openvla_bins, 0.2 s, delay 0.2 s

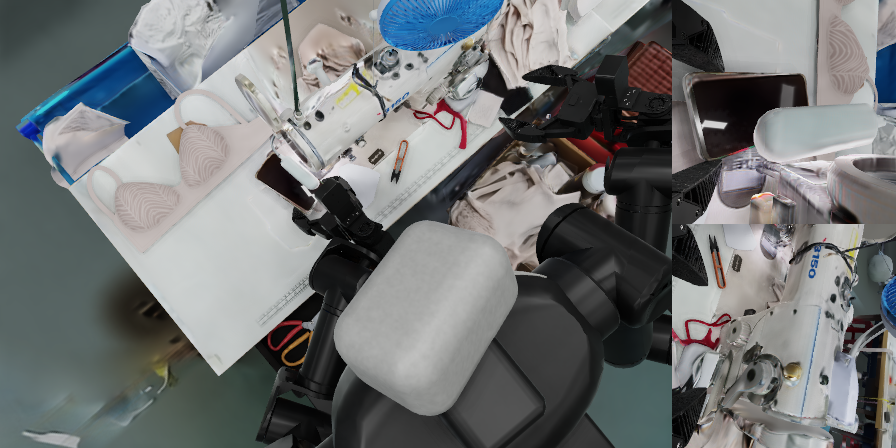R 325 -240 938, -70 -33 63, 51 -85 14, 92. L -59 -64 1079, -53 -41 74, 71 -70 12, 79. Camera 1075, 0 -17 -99

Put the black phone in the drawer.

128 128 128 128 128 128 255 127 128 128 128 128 128 168
